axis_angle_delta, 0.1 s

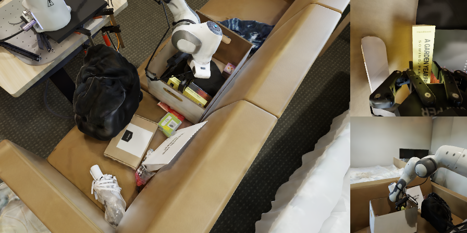R 606 134 137, -16 -30 -94, -5 95 -29, 43. Camera 920 -367 1029, -26 37 -89, 81 58 0

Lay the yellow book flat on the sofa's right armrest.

position: 0.3 0.4 -0.4; gripper: 0.4
